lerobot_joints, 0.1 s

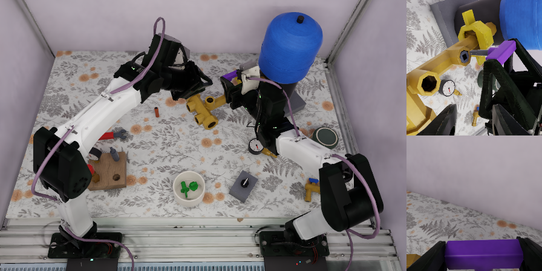R joints 22 85 48 31 -6 -2, 430 -115 261, 88 46 -12, 47 -88 1, 52. L joints -34 105 101 -36 24 -56, 387 -34 278, 35 -72 -59, 3 -62 78, 30. Camera -161 4 956, 49 -4 -87, -1 -100 4
{"right_j1.pos": 22.4, "right_j2.pos": 85.4, "right_j3.pos": 47.7, "right_j4.pos": 31.5, "right_j5.pos": -6.4, "right_j6.pos": -1.5, "right_grip.pos": 55, "left_j1.pos": -33.6, "left_j2.pos": 105.2, "left_j3.pos": 101.3, "left_j4.pos": -36.3, "left_j5.pos": 24.1, "left_j6.pos": -56.3, "left_grip.pos": 32}

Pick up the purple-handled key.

{"right_j1.pos": 22.1, "right_j2.pos": 85.7, "right_j3.pos": 45.4, "right_j4.pos": 31.9, "right_j5.pos": -6.6, "right_j6.pos": -1.6, "right_grip.pos": 12, "left_j1.pos": -33.6, "left_j2.pos": 105.2, "left_j3.pos": 101.3, "left_j4.pos": -36.3, "left_j5.pos": 24.1, "left_j6.pos": -56.3, "left_grip.pos": 33}
